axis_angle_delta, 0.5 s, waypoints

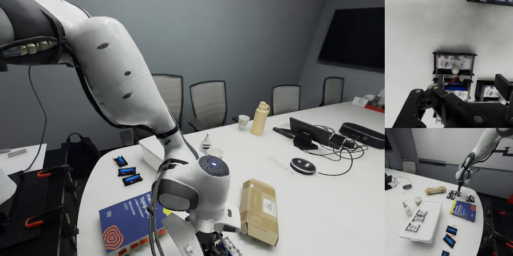R 521 -355 69, 1 0 -100, -12 99 0, 82. Camera 293 -611 664, 47 76 -45, 87 -49 8

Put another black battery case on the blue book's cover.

position: -4.4 20.8 3.4; rotation: 0.00 0.02 1.00 31.1; gripper: 6.7
